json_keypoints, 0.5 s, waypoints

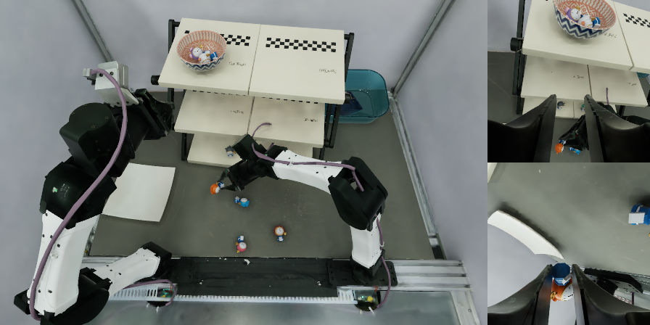R 263 117 95, 16 53 -83, -74 -49 -45, 21. L 255 211 490, 97 -21 -14, -16 -94 29, 31. Camera -145 21 958, 49 3 -87, 2 -100 -3
{"right": {"points": [244.6, 53.0, 194.6, 278.7, 126.9, 104.0, 248.1, 106.6, 85.4]}, "left": {"points": [139.0, 236.8, 507.0, 250.8, 187.3, 497.3, 259.3, 235.5, 482.7]}}

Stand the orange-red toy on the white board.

{"right": {"points": [241.9, 59.9, 209.6, 265.4, 135.5, 118.9, 250.5, 126.0, 109.4]}, "left": {"points": [136.4, 235.4, 362.8, 225.4, 162.7, 315.9, 246.8, 221.7, 307.6]}}
